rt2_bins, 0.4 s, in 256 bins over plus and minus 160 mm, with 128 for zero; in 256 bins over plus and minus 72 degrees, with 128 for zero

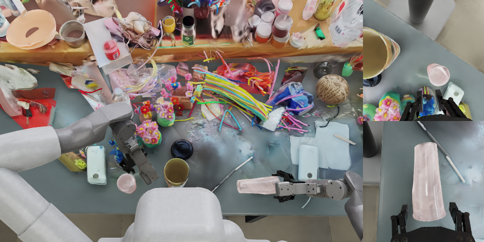R 248 -333 86, 19 55 -81, 96 5 26, 72. L 274 153 239, -25 -7 -97, -61 79 10, 24. Camera 21 5 1315, 36 0 -93, 1 -100 0

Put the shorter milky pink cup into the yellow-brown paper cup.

0 128 128 128 128 128 128 0 126 133 113 127 128 121 171
